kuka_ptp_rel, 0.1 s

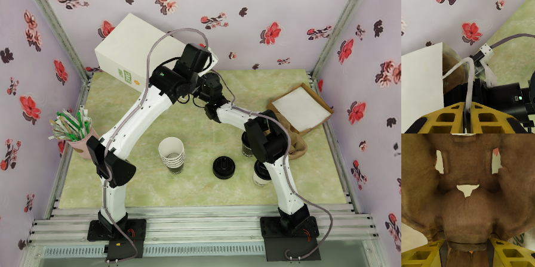R joints 33 134 99 45 -28 96, 507 121 265, 47 87 16, 5 15 -99, 34. L joints -41 112 127 -54 -29 24, 444 32 351, 83 -6 -56, -45 -67 -59, 3. Camera -168 8 965, 51 0 -86, -2 -100 0

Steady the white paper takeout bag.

R: GRIP(31.9)
L: PTP_REL {A1 0.05, A2 -0.09, A3 -0.15, A4 0.18, A5 -0.02, A6 0.10}
L: GRIP(0.0)
